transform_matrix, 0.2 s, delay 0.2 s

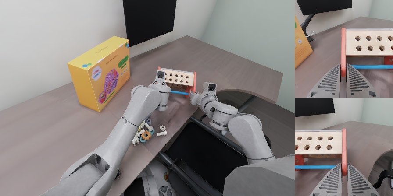R 498 -413 124, 82 -26 -51, -30 -95 -1, 14. L 570 -193 126, 77 -24 -59, -30 -95 0, 15. Base. Head -12 48. Camera 48 11 625, 65 -19 -74, -18 -98 9
right matrix: 0.485 -0.303 0.820 0.498 -0.163 -0.953 -0.256 -0.413 0.859 -0.009 -0.512 0.124; gripper: 0.014
left matrix: 0.567 -0.302 0.766 0.570 -0.177 -0.953 -0.245 -0.193 0.805 0.003 -0.594 0.126; gripper: 0.015
base: 0.000 0.000 0.000
head: -0.203 0.842

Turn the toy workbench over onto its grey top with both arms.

right matrix: 0.566 -0.305 0.766 0.504 -0.184 -0.952 -0.242 -0.413 0.804 -0.004 -0.595 0.132; gripper: 0.000
left matrix: 0.640 -0.314 0.701 0.576 -0.210 -0.949 -0.234 -0.194 0.739 0.002 -0.674 0.135; gripper: 0.000
head: -0.203 0.841
